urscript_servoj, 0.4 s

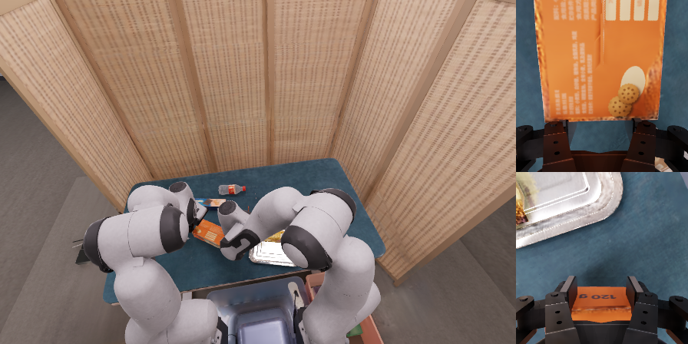R joints 25 13 18 -141 -9 152 125, 344 85 81, -1 -1 -100, -88 48 0, 45. L joints 4 10 1 -144 0 154 79, 463 294 82, -1 1 -100, -88 48 1, 44. Camera -121 -10 1131, 66 -3 -75, -8 -100 -3
servoj([0.4300, 0.2302, 0.3201, -2.4532, -0.1587, 2.6520, 2.1760]) # right
rq_move(120) # right
servoj([0.0670, 0.1802, 0.0238, -2.5103, 0.0001, 2.6811, 1.3775]) # left
rq_move(122) # left

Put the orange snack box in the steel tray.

servoj([0.3187, 0.0066, 0.3396, -2.6617, 0.0183, 2.6656, 1.8430]) # right
servoj([-0.0370, 0.0273, -0.0466, -2.6293, -0.0115, 2.6406, 1.1220]) # left
rq_move(120) # left
